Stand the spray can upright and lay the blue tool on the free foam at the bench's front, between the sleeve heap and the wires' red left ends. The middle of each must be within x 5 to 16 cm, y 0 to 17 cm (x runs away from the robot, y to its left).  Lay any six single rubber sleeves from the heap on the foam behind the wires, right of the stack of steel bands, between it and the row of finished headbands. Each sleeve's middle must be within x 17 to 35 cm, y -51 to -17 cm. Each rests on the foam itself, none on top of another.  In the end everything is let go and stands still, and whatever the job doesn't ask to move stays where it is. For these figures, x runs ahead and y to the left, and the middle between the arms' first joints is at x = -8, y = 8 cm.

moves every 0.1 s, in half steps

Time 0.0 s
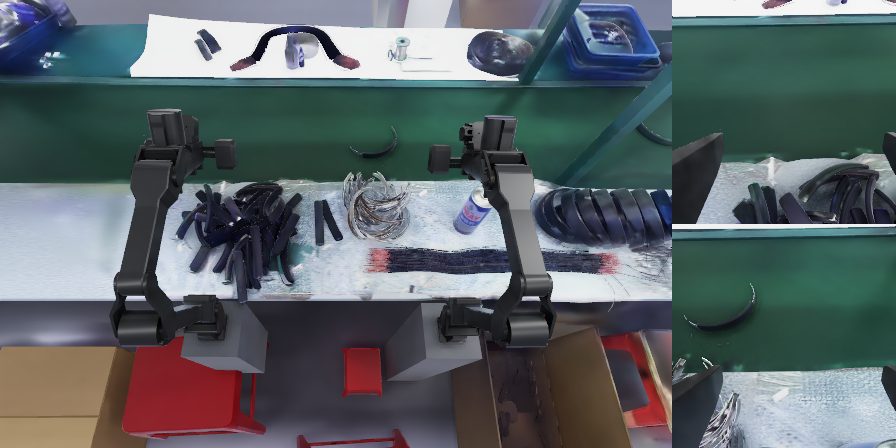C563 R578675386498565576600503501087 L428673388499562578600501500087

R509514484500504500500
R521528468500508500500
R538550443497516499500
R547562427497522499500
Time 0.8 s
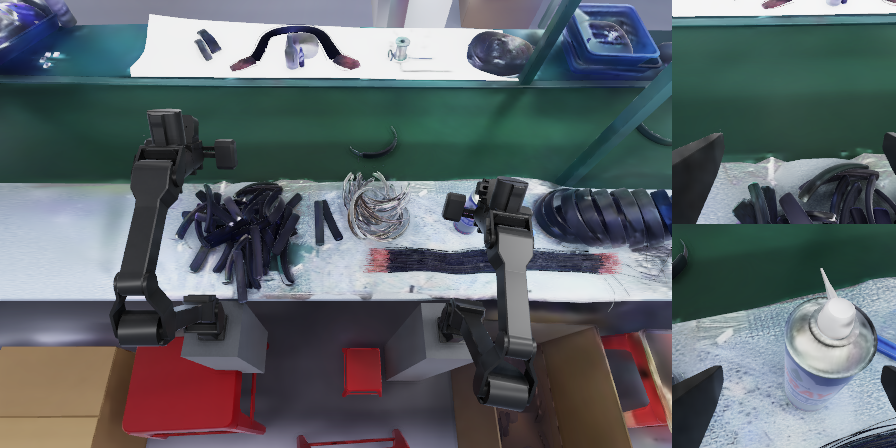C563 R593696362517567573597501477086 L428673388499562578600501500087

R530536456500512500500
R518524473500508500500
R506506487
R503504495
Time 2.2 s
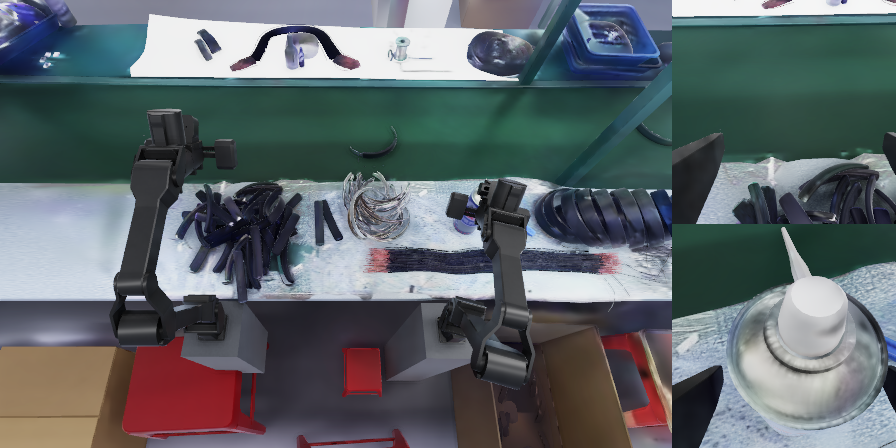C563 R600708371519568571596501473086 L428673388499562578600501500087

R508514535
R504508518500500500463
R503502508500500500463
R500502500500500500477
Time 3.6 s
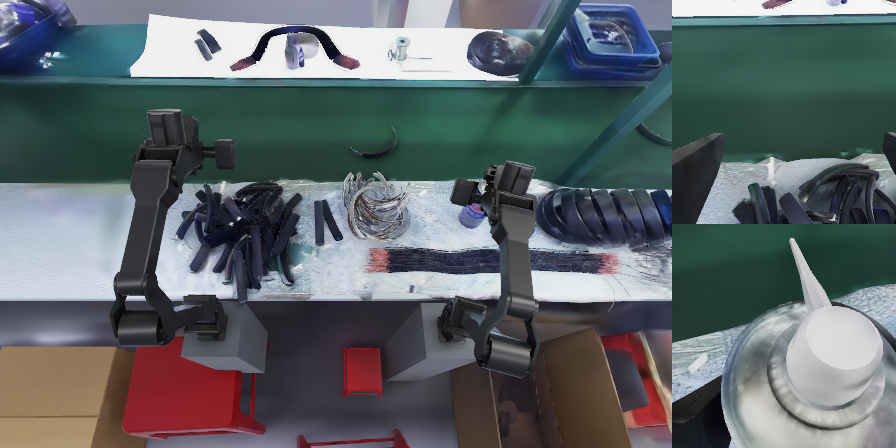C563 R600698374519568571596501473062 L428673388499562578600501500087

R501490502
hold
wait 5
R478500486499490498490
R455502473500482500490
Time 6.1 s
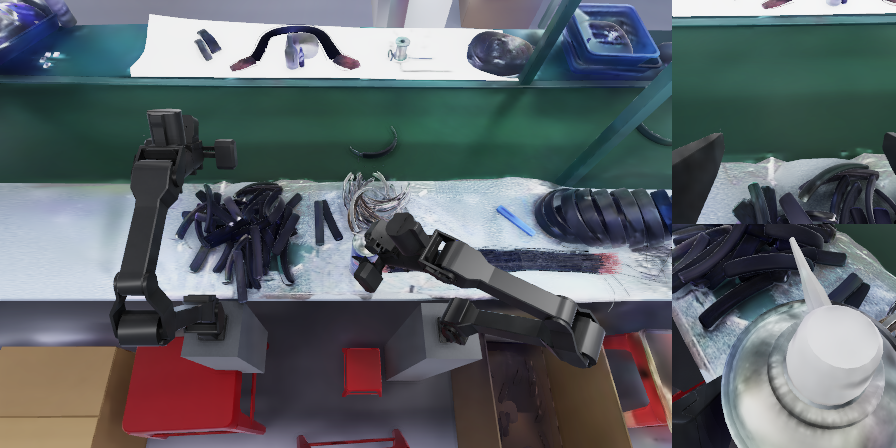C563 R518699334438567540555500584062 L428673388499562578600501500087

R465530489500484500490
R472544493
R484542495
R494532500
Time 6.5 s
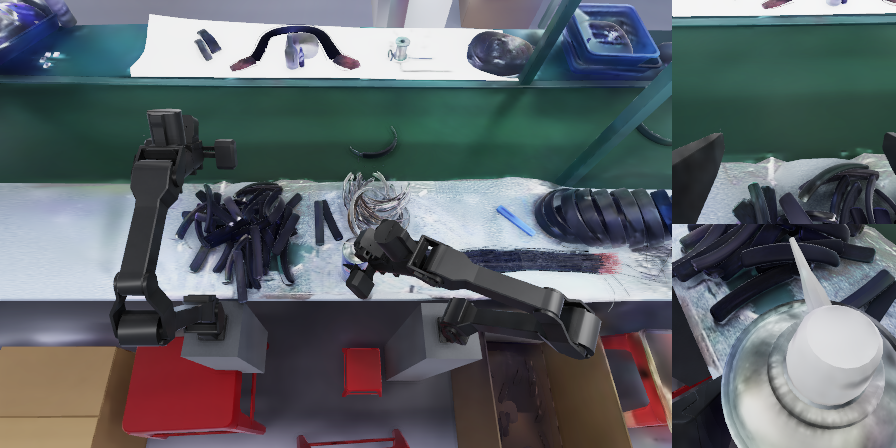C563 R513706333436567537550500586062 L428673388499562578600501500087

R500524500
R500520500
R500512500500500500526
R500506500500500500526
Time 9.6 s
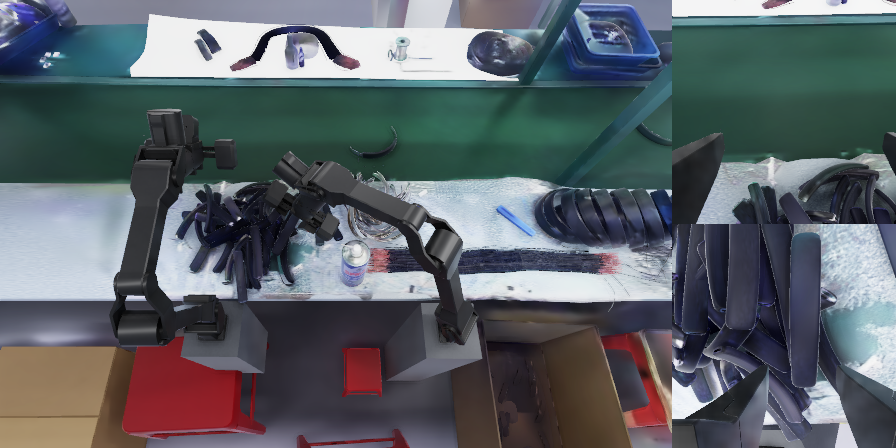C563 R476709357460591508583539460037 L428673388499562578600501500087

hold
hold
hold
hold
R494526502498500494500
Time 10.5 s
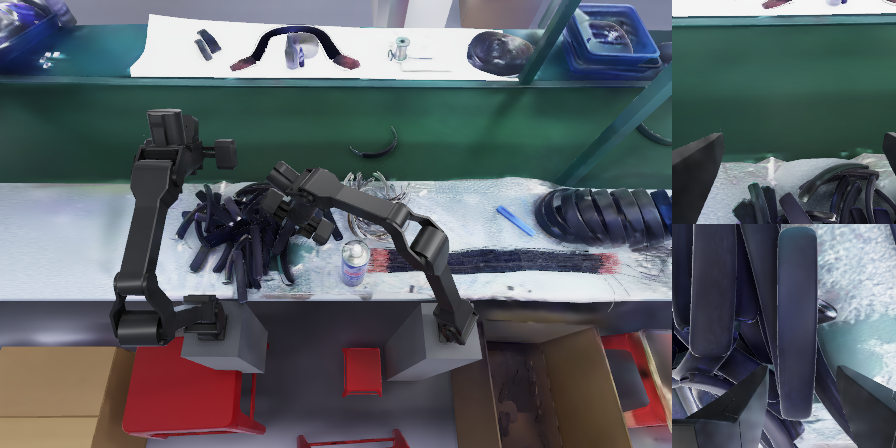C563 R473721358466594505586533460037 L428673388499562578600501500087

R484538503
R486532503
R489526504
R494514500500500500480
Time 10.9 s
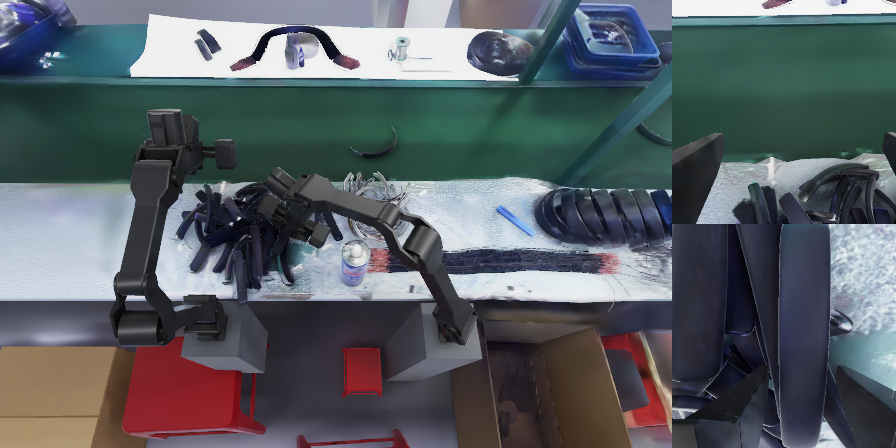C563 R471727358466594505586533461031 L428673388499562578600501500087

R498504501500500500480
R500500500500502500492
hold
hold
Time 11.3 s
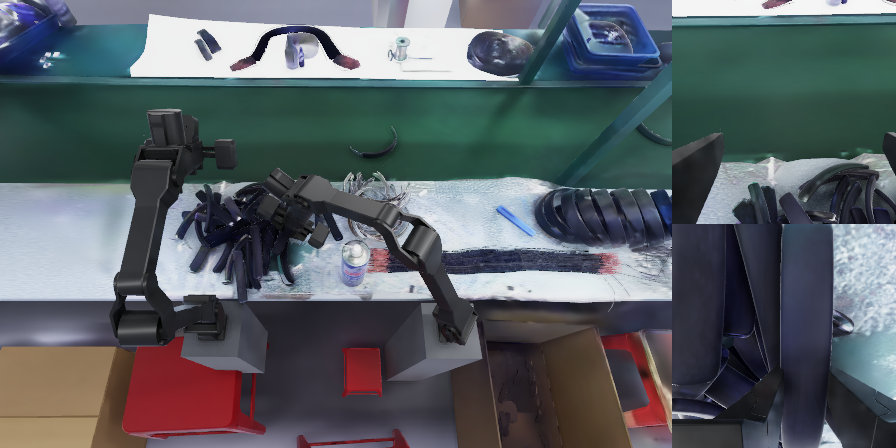C563 R471727358466594505586533460020 L428673388499562578600501500087

hold
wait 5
R504482501500500500495
R508464499500500500507
R509448497
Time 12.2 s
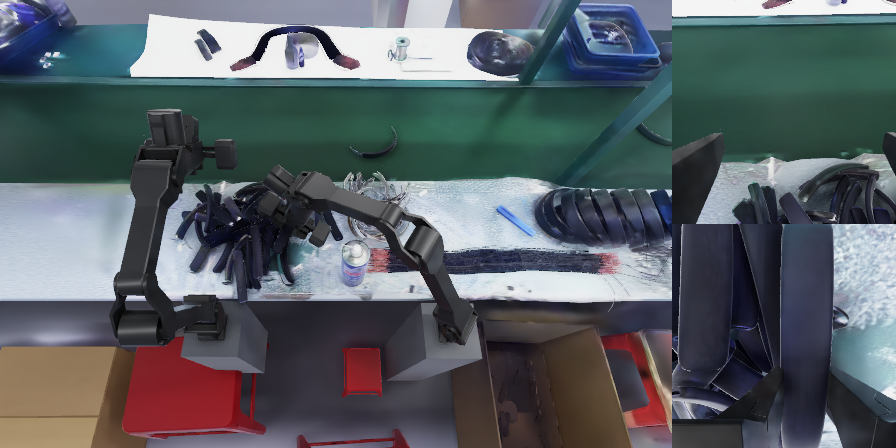C563 R472724358466594505586533460020 L428673388499562578600501500087

R509444497
R509448497
R509452497
R506472498
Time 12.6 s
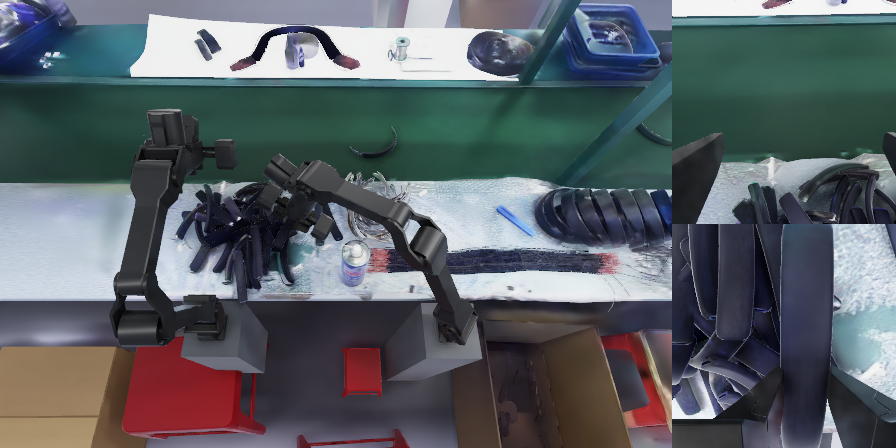C563 R474714358466594505586533460020 L428673388499562578600501500087

R500490500
hold
hold
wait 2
R527498504501496497500
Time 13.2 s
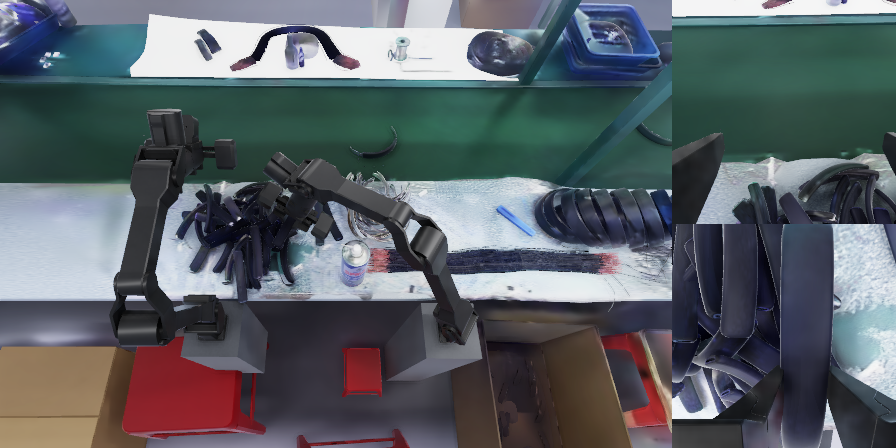C563 R474712358466594505586533460020 L428673388499562578600501500087

R554494511503494495500
R592490517501490491500
R615486520502488489500
R628486524502488487500
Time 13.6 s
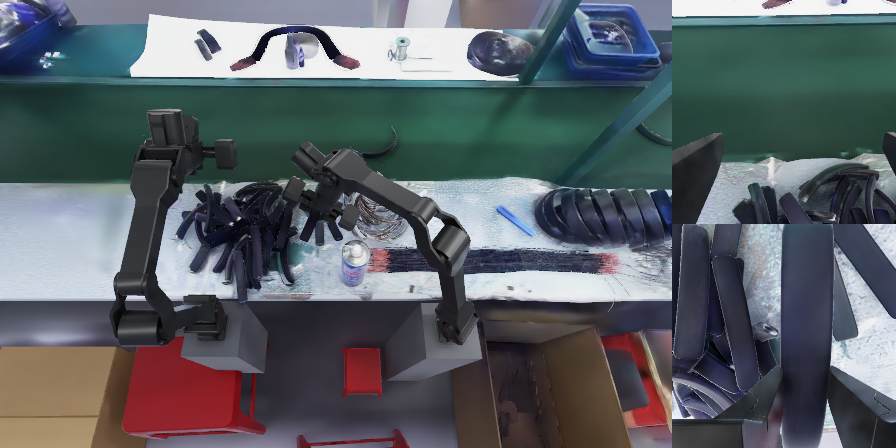C563 R493710362471596504590528467020 L428673388499562578600501500087

R633484525504486486500
R635488524503484484500
R635490526503484484500
R635494524503484484500
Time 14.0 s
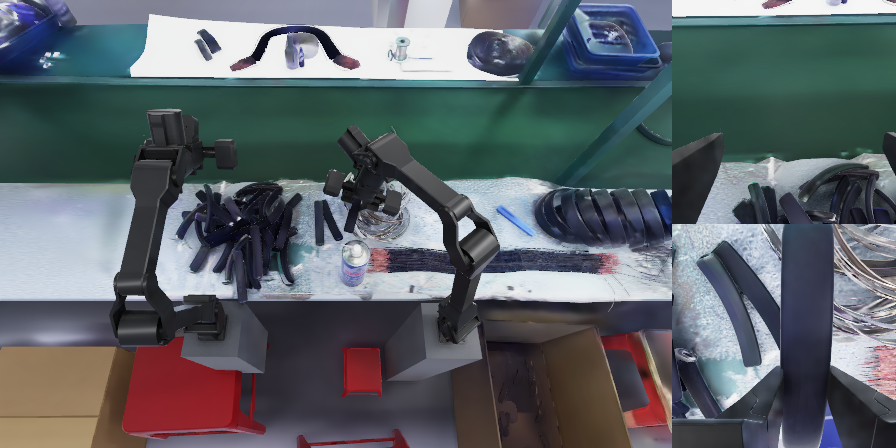C563 R516707366479598503595521476020 L428673388499562578600501500087

R635498524502484482500
R635504526502484482500
R633508525503484484500
R633518525502486487500
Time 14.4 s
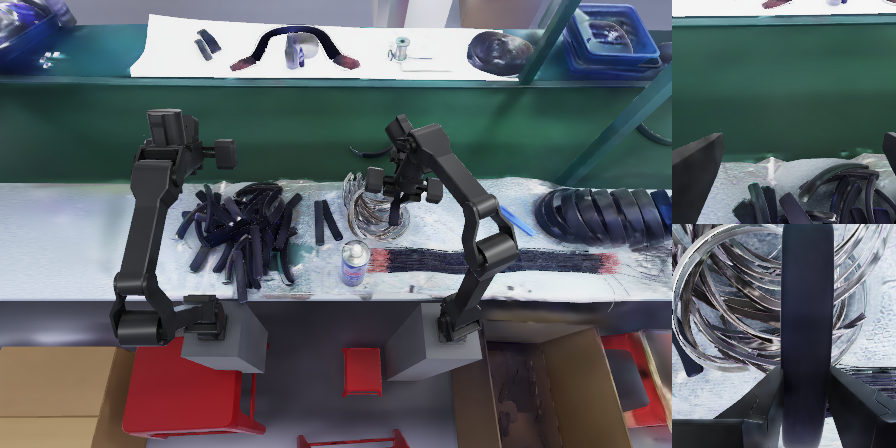C563 R546707372490599502599511488020 L428673388499562578600501500087

R631524525502488489500
R628538524502490489500
R624550524502488489500
R595558519502488489500
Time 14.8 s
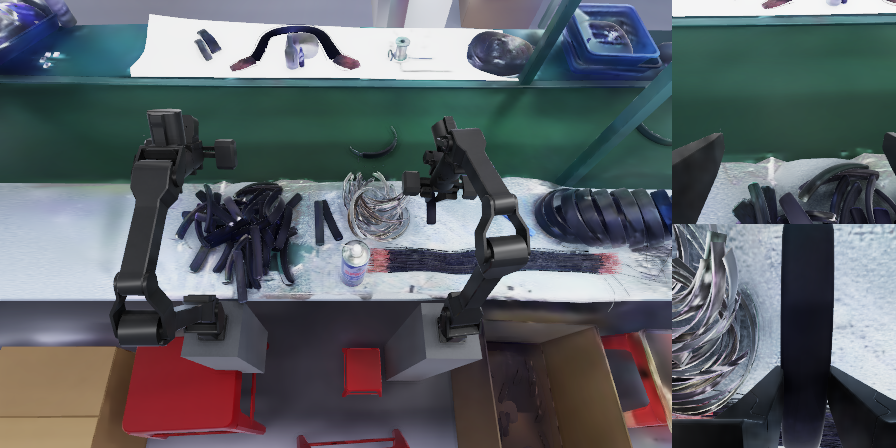C563 R571715376496600503600504497020 L428673388499562578600501500087

R570564514501490489500
R541566509500494494500
R527564506
R511556502
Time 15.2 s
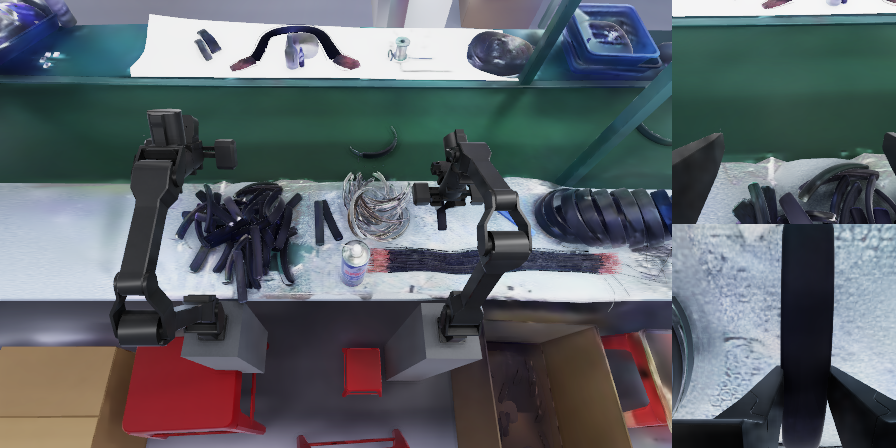C563 R579728378499600503600501501020 L428673388499562578600501500087

R505550503
R503538501
R502530499
R499516498500500500517
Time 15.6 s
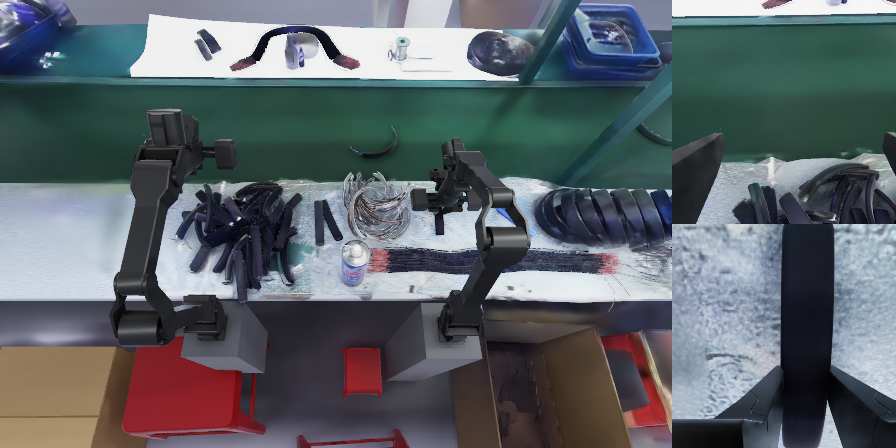C563 R580735378499600503600501500020 L428673388499562578600501500087

R499506498500500500517
R500500500500500500509
hold
hold
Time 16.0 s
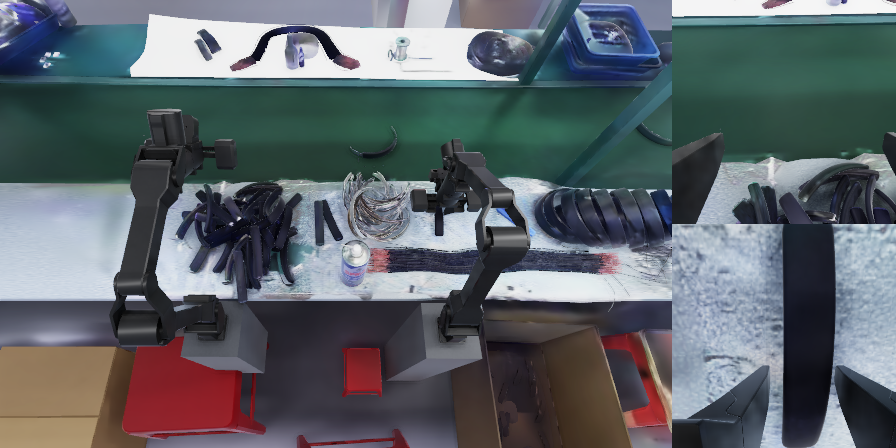C563 R580736378499600503600501500035 L428673388499562578600501500087

hold
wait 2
R501476497
R501450497
R520434496500498500509
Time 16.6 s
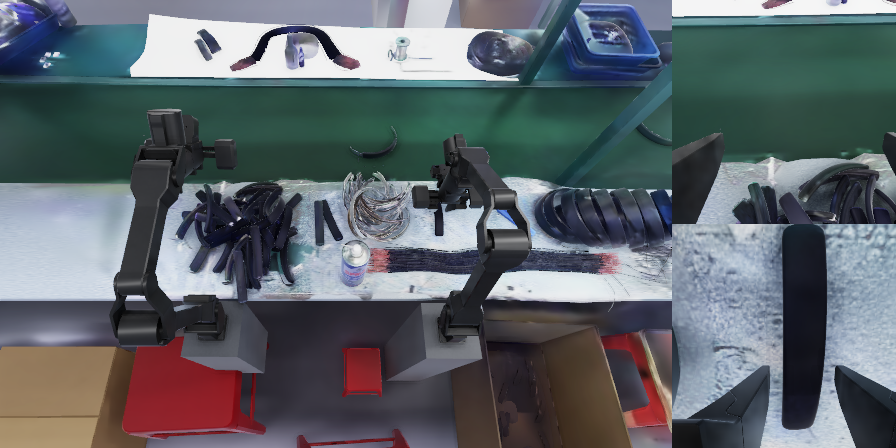C563 R580729378499600503600501500038 L428673388499562578600501500087

R538432494500498500509
R570452493502478499500
R590474493502460499500
R609490491500452500500
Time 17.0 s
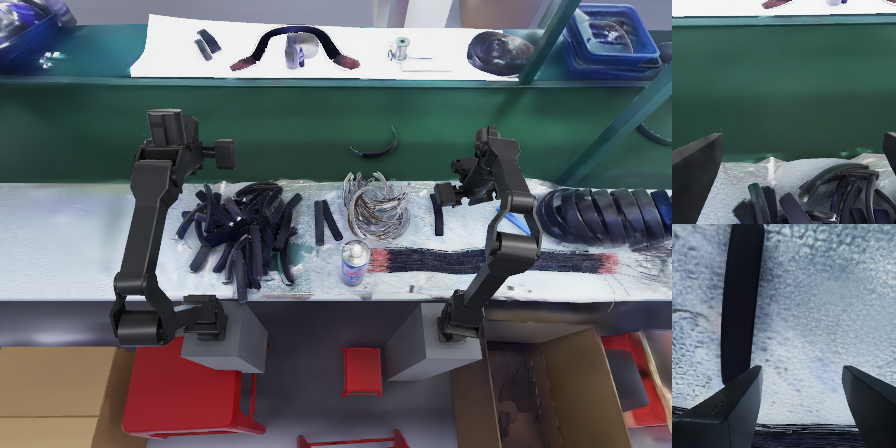C563 R592721376498600504599501514043 L428673388499562578600501500087

R616492493501456502500
R621492491501458502500
R621492491502456499500
R620492491500456500500
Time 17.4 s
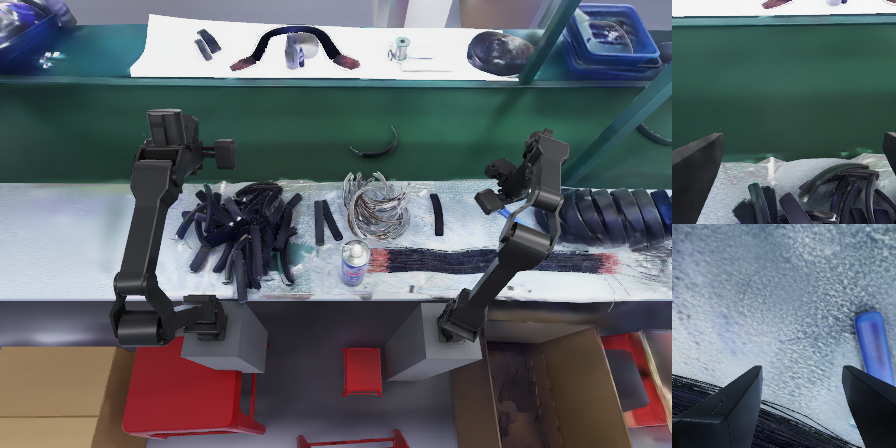C563 R616720374495600503590503543043 L428673388499562578600501500087

R618492492500458500500
R597494493500464500500
R580496494502472499500
R552498497501482502500
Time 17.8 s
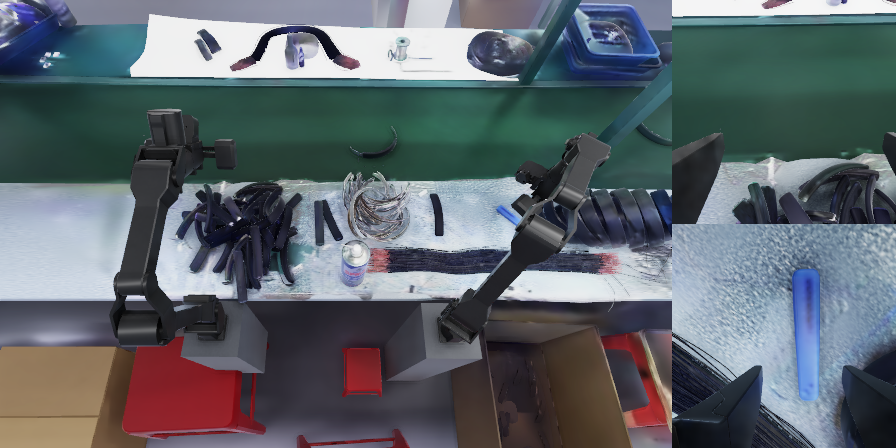C563 R637719373492600503576504565043 L428673388499562578600501500087

R531498498501488502500
R510500499
hold
hold
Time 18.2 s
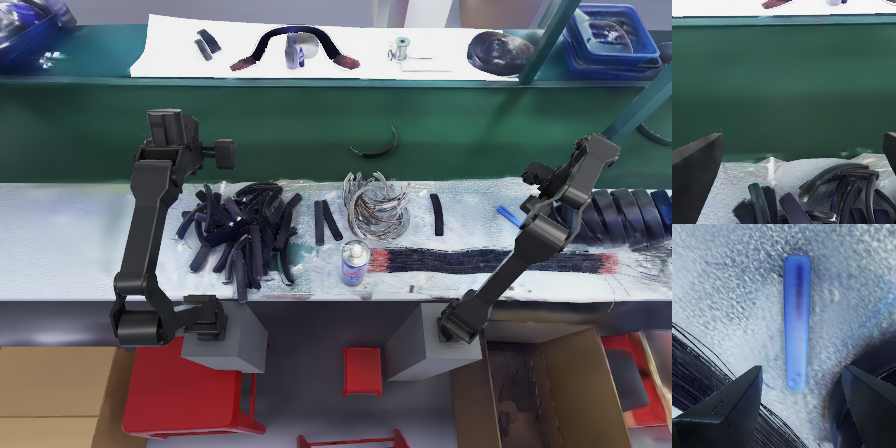C563 R640718373491600502573505568043 L428673388499562578600501500087

hold
R497526503
R492552509500498500500
R492564509
R494562506
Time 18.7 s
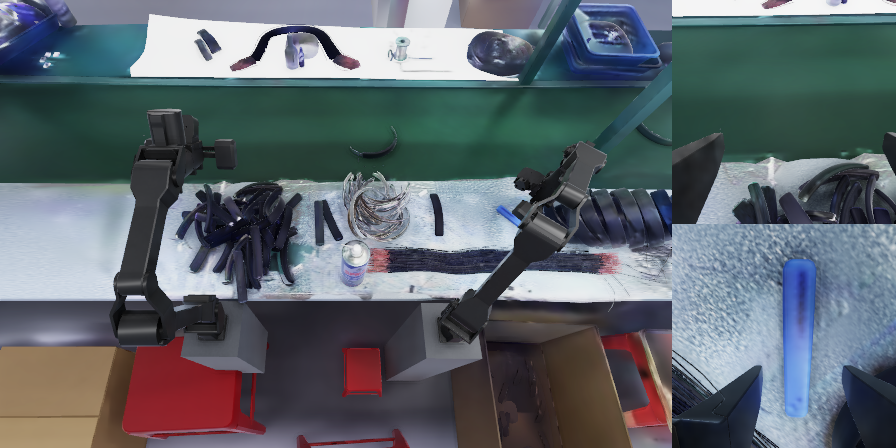C563 R638728374491600502573505569043 L428673388499562578600501500087

R495554504
R499550503
R501538502
R500530500
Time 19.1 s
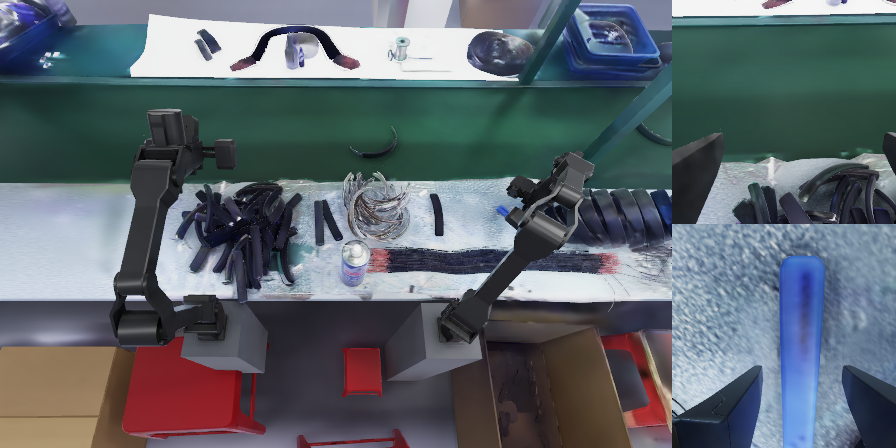C563 R638737374491600503573505569043 L428673388499562578600501500087

R498522501
R498520501
R500512500500498500470
R501506497500498500470
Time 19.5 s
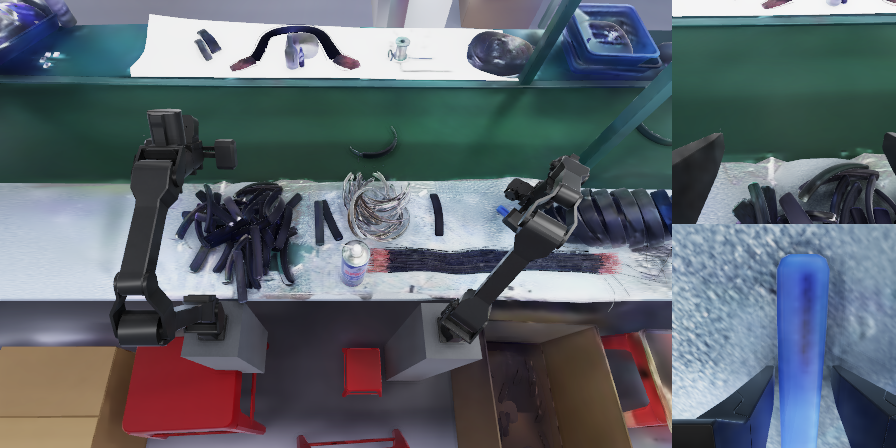C563 R638740374491600503573504569024 L428673388499562578600501500087

R499500498500500500484
hold
hold
hold
R498482501498500501506
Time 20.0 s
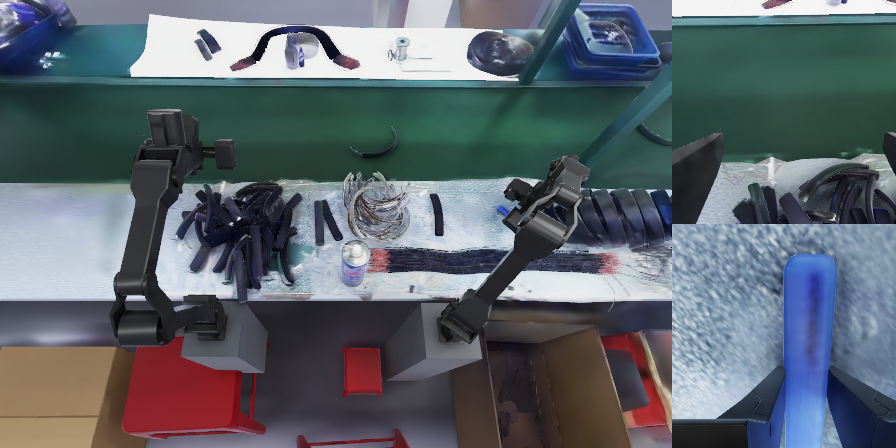C563 R638740374491600503572504569018 L428673388499562578600501500087

R498464501
R501446502
R500440500
R502448499
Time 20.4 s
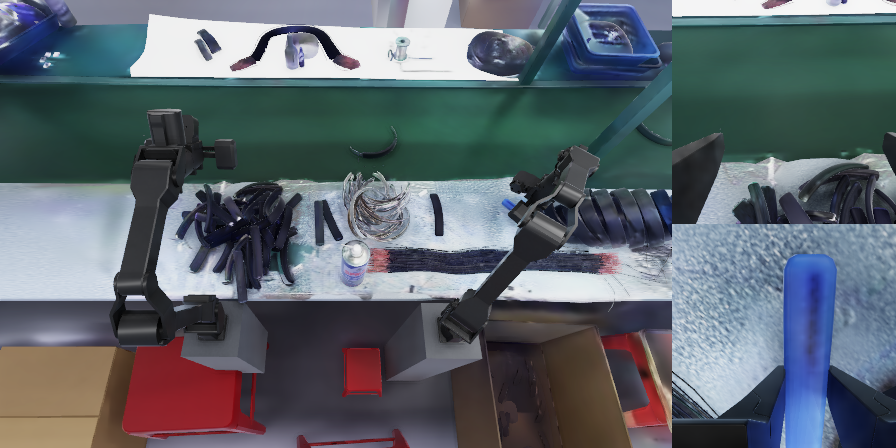C563 R638731374491600502572505569018 L428673388499562578600501500087

R502462499
R500484500
R500492500
hold
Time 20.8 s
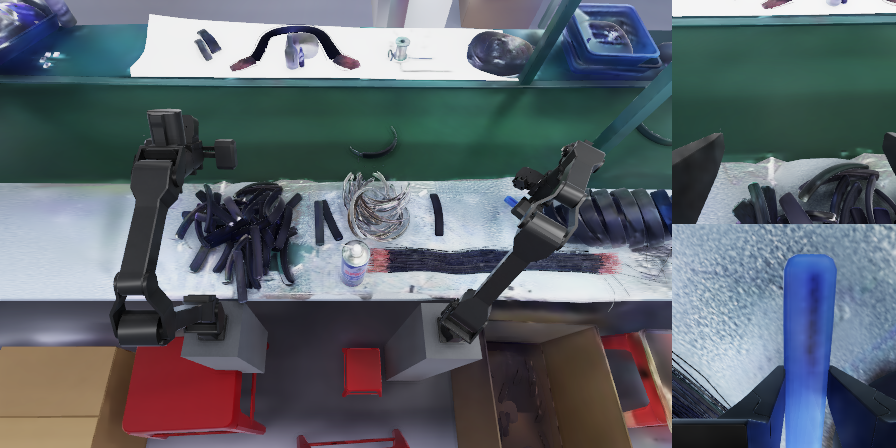C563 R638727374491600502572505569018 L428673388499562578600501500087

hold
hold
R481494500
R458490501
R420484502503498501500
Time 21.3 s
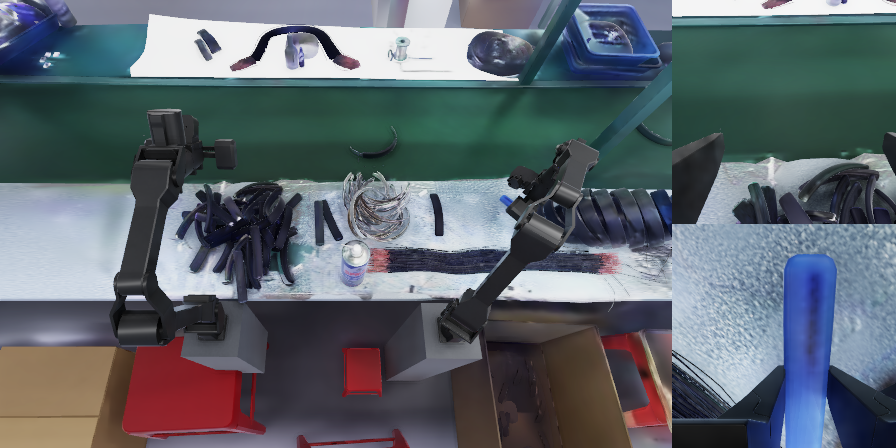C563 R632725374491600502572505569018 L428673388499562578600501500087

R395480502
R376474502
R368474502
R367472500503500501500
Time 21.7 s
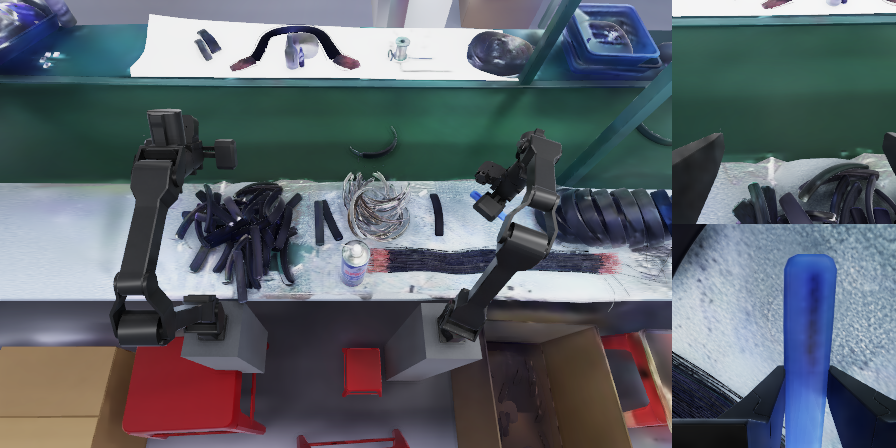C563 R611720375492600503572504570018 L428673388499562578600501500087

R367474500
R369472500503500501500
R365474501
R368472502503500501500
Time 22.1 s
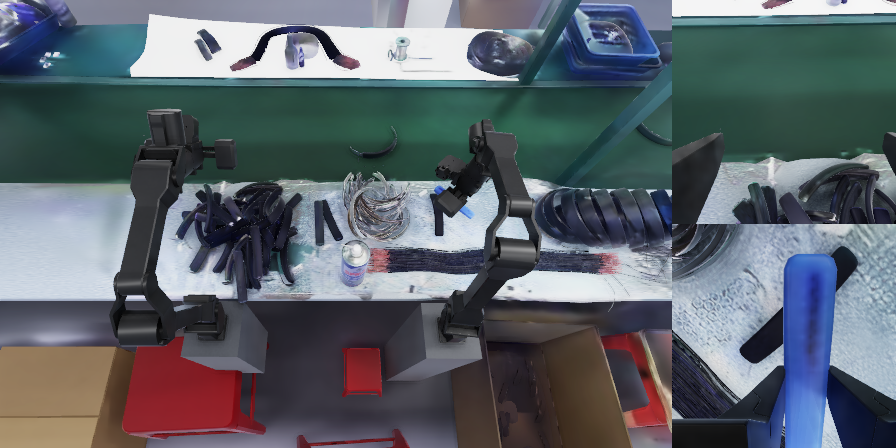C563 R581714375492600504571503570018 L428673388499562578600501500087

R368474502503500503500
R367472500
R367474499
R368476496503502501500
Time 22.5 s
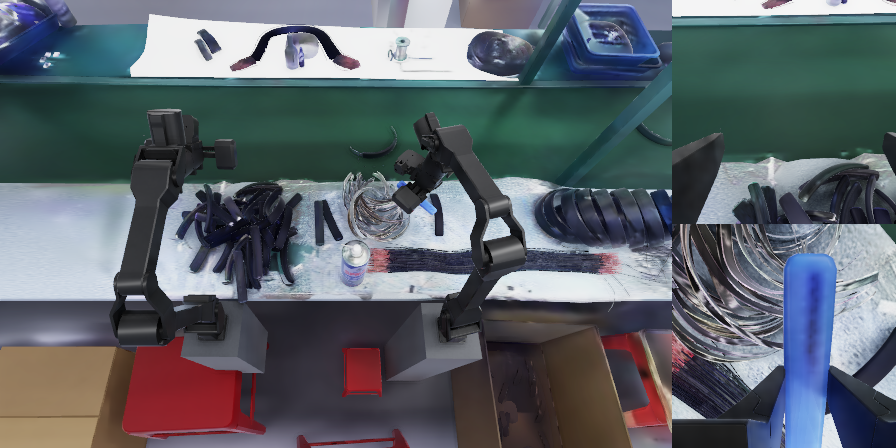C563 R557710375491599506571502570018 L428673388499562578600501500087

R368480492503500503500
R367484488
R367488481503500501500
R368496471
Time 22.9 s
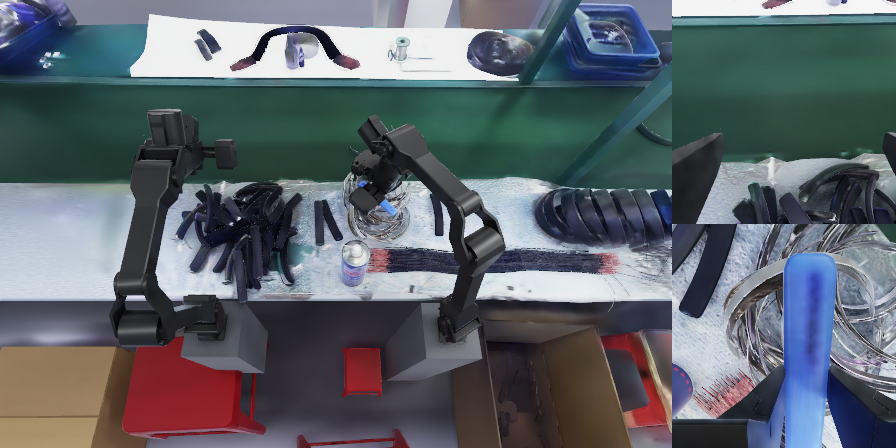C563 R528707372491599508571501570018 L428673388499562578600501500087

R370502464
R376516451499500498500
R383524442497500497500
R397538427494500496500
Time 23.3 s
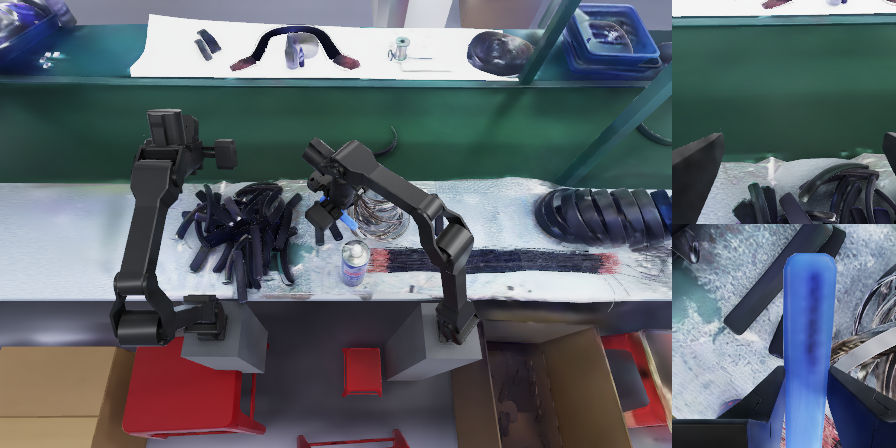C563 R503711362493599508571499571018 L428673388499562578600501500087

R408548415494500496500
R433558413496500495500
R448562416496500495500
R469562439
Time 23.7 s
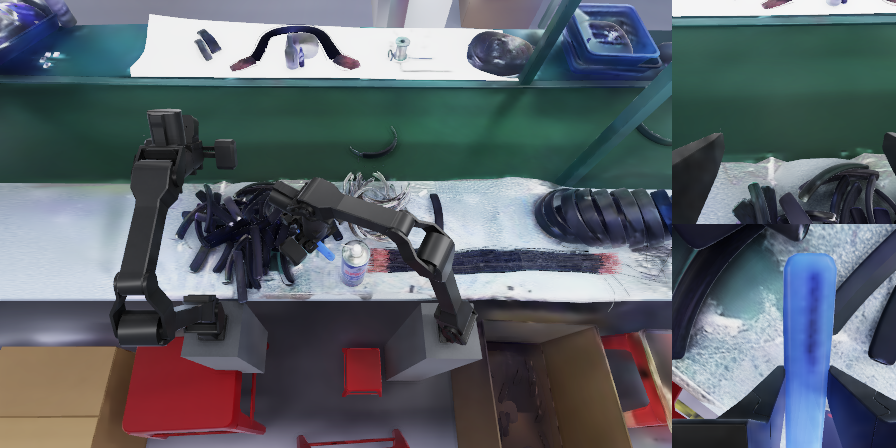C563 R491720347497600505571499571018 L428673388499562578600501500087

R482562458
R490564478
R493566485
R496552495
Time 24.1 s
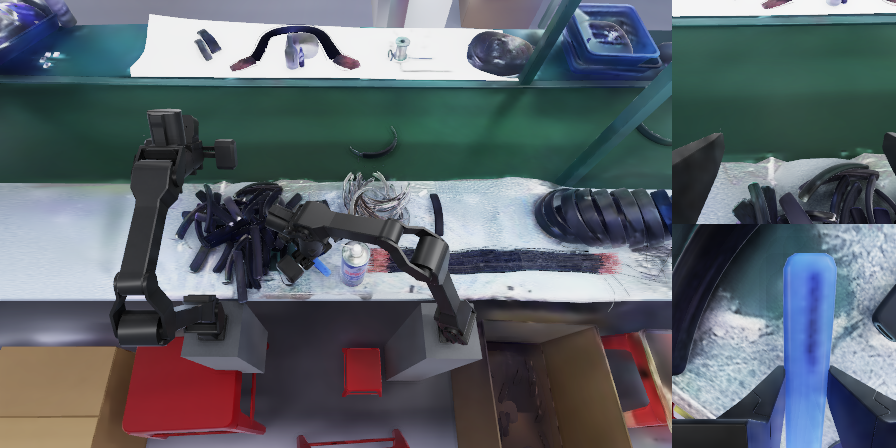C563 R489734340497600505570498571018 L428673388499562578600501500087

R500536500
R500522500
R500520500
R500512500499500498520
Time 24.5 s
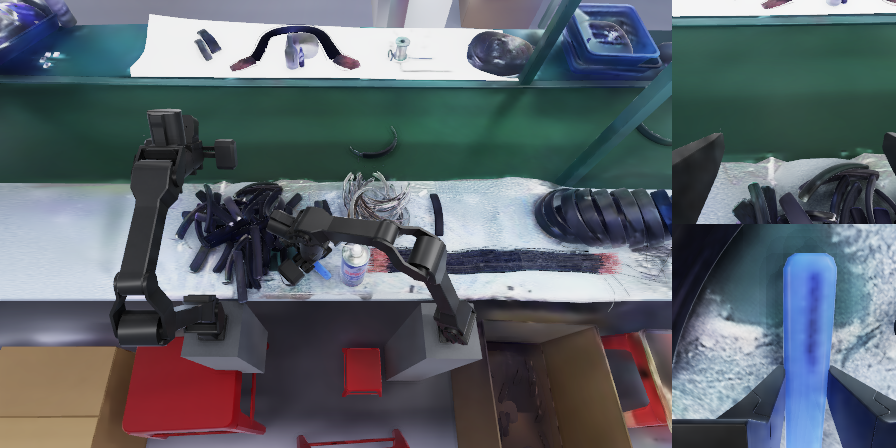C563 R489739340497600505571498571019 L428673388499562578600501500087

R500504500499500498520
R498500501500500500512
hold
hold
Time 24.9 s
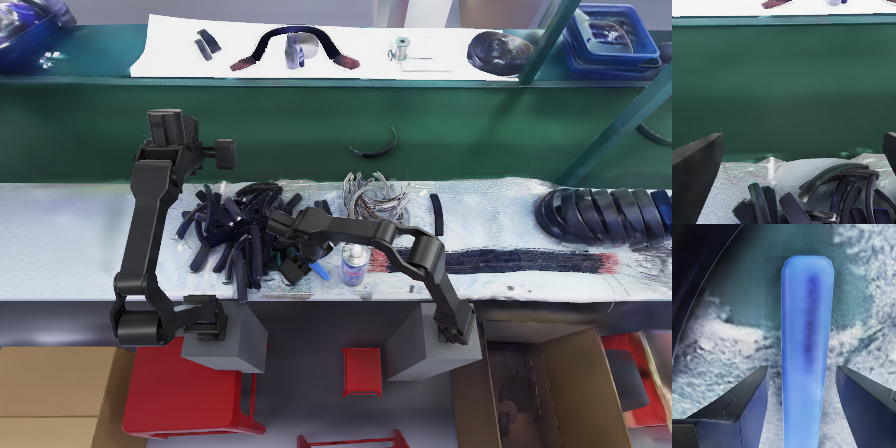C563 R489739341498600505571498571036 L428673388499562578600501500087

hold
hold
R502474499
R502448499
R496428512
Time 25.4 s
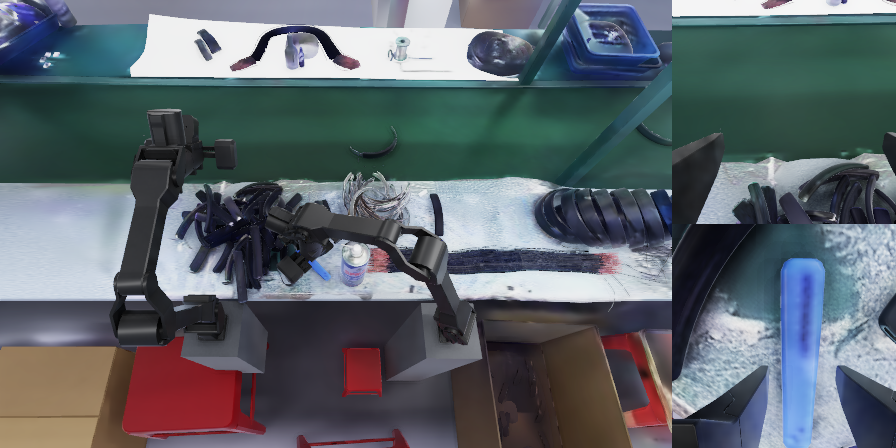C563 R488733341498600505571498571036 L428673388499562578600501500087

R489422525499502503500
R485440530491526511500
R484462527483546518500
R477472539478558522500
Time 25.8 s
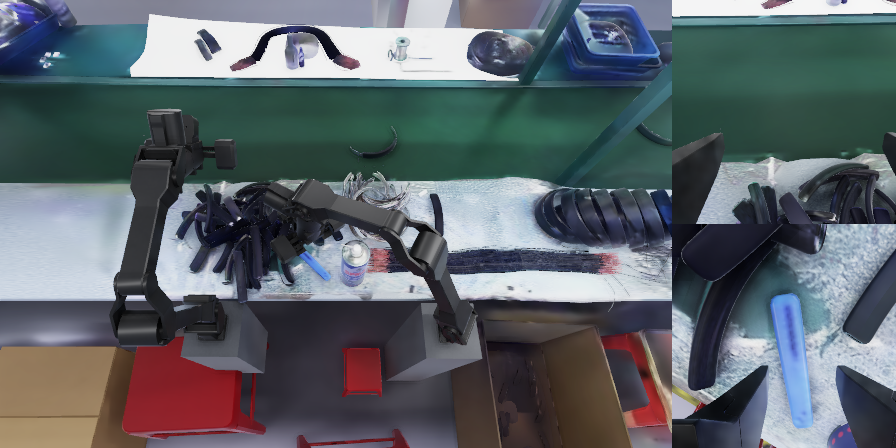C563 R485723347490600499584508554036 L428673388499562578600501500087

R472468549478560522500
R470464554478560522500
R469466557478560522500
R469466559479558524500
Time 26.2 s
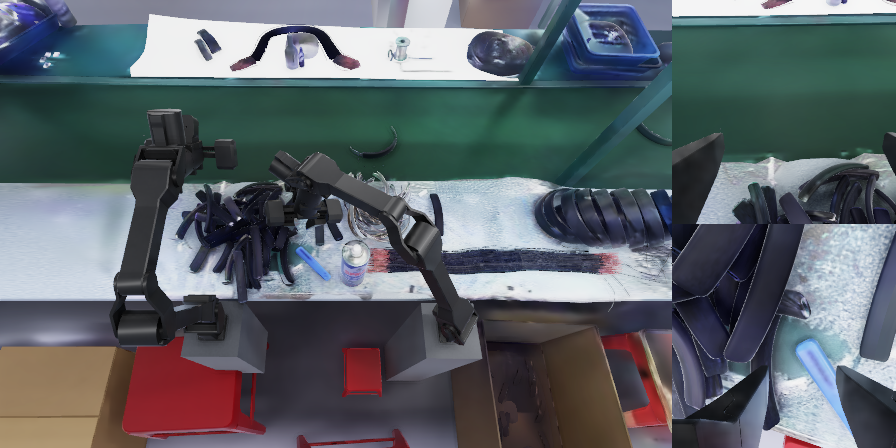C563 R479716358474596493596527513036 L428673388499562578600501500087

R469466559479558524500
R469466559478558522500
R469466557480558522500
R474472549483548518500
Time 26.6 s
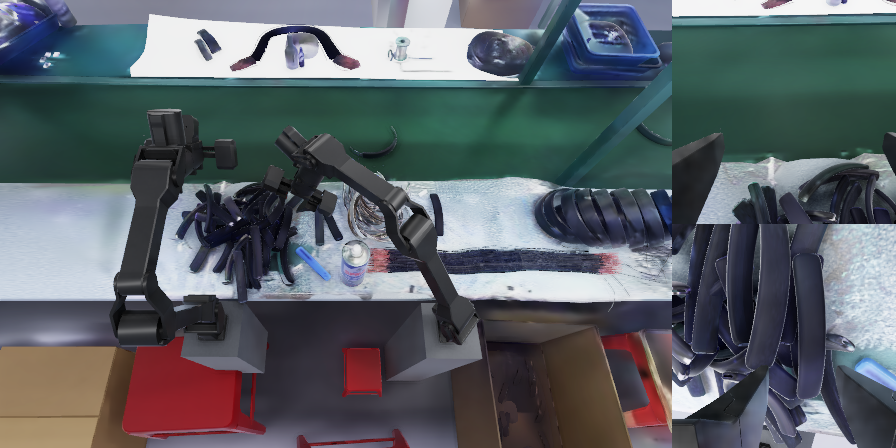C563 R474711370458591495587539470036 L428673388499562578600501500087

R479476539486540515500
R487484525491526511500
R491490516494516506500
R496494506497506503500
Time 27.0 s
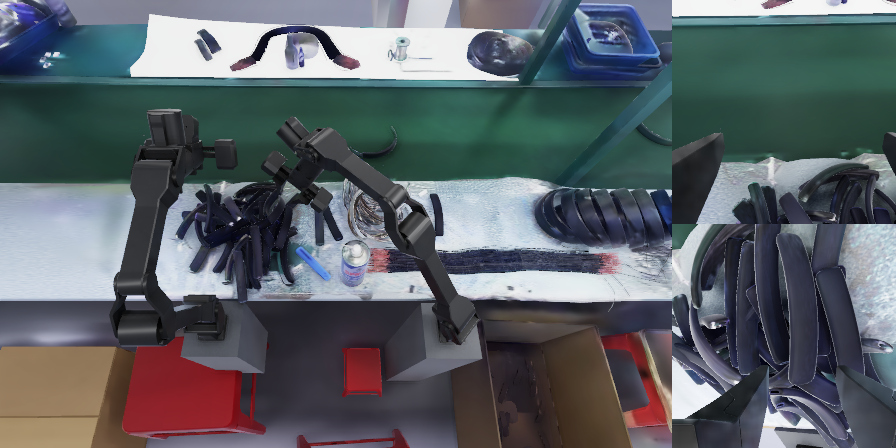C563 R471708375452588498578542453036 L428673388499562578600501500087

R498496501
hold
hold
hold
R492524503
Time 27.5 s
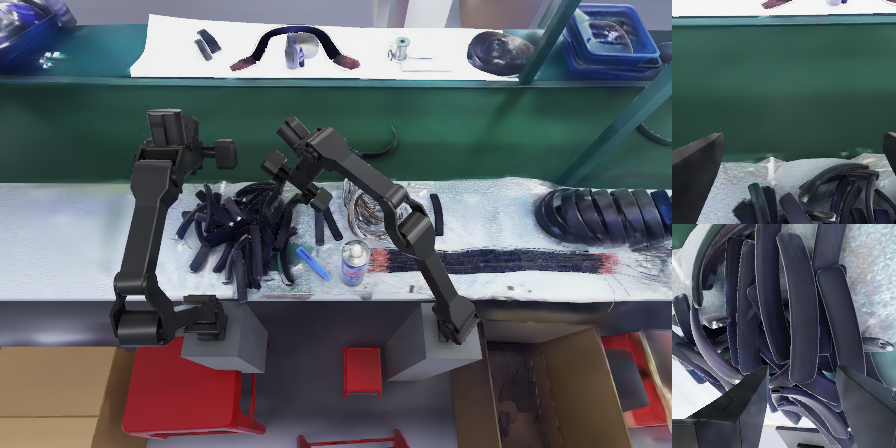C563 R471708375452587498578542453036 L428673388499562578600501500087

R484552503501498497500
R480564503
R481556500
R481544500
